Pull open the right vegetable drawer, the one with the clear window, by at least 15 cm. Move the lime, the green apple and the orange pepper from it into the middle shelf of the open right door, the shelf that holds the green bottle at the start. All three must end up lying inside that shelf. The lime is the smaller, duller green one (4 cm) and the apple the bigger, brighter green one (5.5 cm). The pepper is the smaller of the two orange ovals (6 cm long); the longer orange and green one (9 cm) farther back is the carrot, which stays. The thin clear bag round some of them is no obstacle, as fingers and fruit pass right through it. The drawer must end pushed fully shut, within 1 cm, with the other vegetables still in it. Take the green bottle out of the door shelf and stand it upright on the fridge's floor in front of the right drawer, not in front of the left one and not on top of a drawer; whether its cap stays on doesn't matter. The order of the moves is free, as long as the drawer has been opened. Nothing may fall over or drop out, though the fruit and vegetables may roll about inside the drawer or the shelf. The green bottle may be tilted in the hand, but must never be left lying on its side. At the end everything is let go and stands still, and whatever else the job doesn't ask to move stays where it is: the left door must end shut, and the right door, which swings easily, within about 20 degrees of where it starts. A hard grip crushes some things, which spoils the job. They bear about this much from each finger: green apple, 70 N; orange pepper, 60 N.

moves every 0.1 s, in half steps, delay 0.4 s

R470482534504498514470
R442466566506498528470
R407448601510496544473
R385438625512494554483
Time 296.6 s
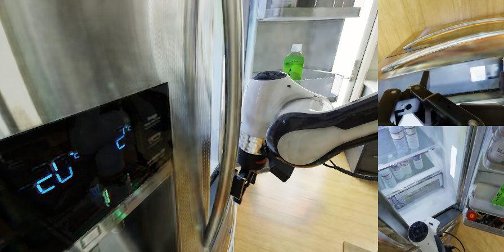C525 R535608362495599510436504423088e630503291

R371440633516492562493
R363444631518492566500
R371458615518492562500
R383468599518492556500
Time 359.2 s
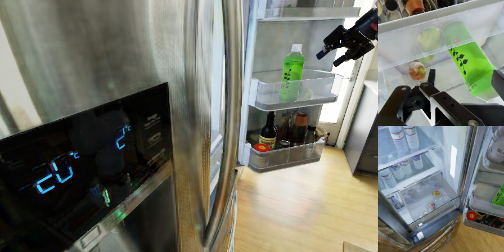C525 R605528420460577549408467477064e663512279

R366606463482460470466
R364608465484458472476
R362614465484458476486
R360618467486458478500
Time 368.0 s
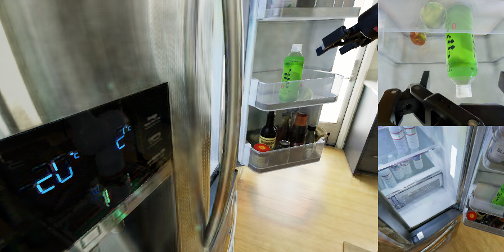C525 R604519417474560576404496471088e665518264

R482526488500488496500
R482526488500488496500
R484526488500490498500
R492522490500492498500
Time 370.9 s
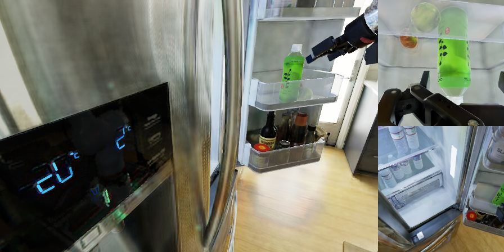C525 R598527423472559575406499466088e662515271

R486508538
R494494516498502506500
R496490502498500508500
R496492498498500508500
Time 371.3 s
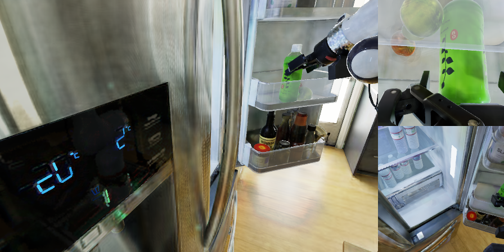C525 R592539441476560576405501469088e652507283

R494496496498500506500
R494498494498500504460
R496498494498500504460
R498500494498500502460
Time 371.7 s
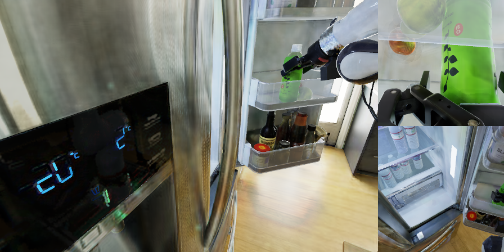C525 R592538443476560576405501470088e649506286

R502500496500500502460
R504502496500500500460
R502504496498500500460
R502504496500500500460
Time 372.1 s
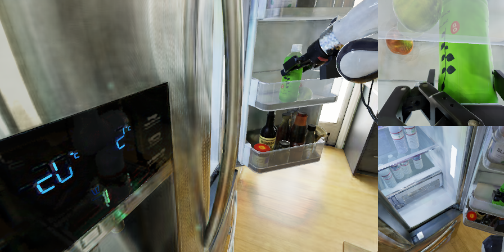C525 R591537443475560576405499470066e650506287

R502504496500500500460
R502504496
R502504496
R502504496
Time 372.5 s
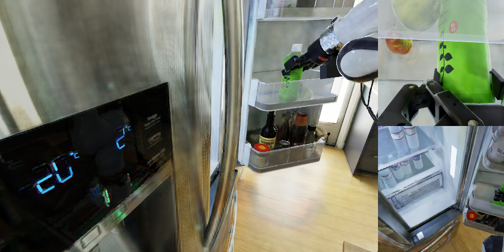C525 R591537443475560576405498470062e650506286

R502504496
R502504498
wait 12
R502486496510496502490
R502470494520490506490
R500460496528482508490
R496450500534476508490
R492444502538470508490
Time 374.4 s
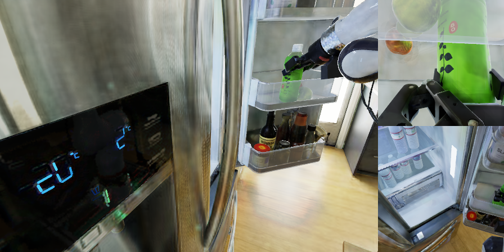C525 R591537442474559576405498469063e651507286

R488438502540468508490
R484432496542470508490
R484426490544472508490
R482420480546474506490
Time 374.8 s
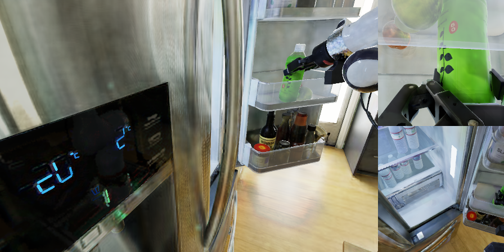C525 R592536442466549580407499462062e655508285

R482414472546476506490
R482406462548478506490
R482402456548478506490
R480394446548480504490
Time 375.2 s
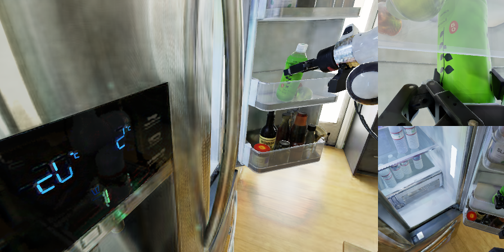C525 R590535441455535582413503451062e662511287

R478390438546482504490
R474380424542484504490
R469372414536484502490
R463370406526486500490
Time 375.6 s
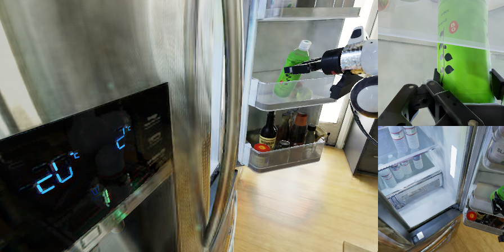C525 R587530434447520582418511444062e667514287

R463370402516488498490
R459386406500492496490
R457398412488494498490
R441414414476496498490
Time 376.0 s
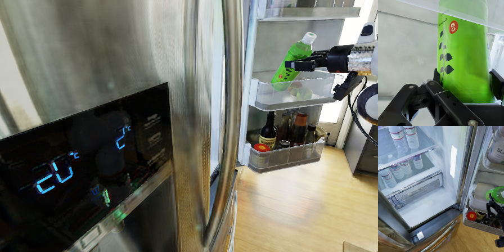C525 R580521423440510579423518439062e671517283

R421430412466496498490
R406452427464500496490
R400462447464502494490
R396480473468506494490e440454520
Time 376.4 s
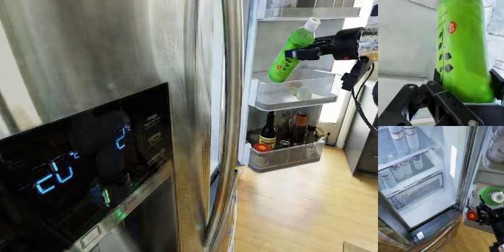C525 R572513410437517576427519435062e674520275

R390494493470510494490
R386510511476512494490
R382518523480512494490
R384526533484514494490
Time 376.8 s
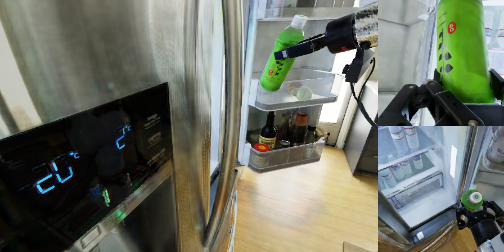C525 R558517398438537569428509431062e672519272

R388530541488514494490
R392530545492514494490
R394530549494512496490
R394528551498510498490
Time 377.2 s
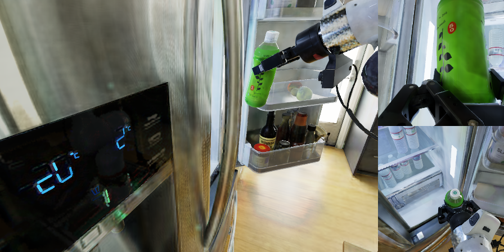C525 R542530397445552566425504434062e659512276

R394526553500510500490
R394528555502508500490
R392530557504508502490
R388534559504506502490
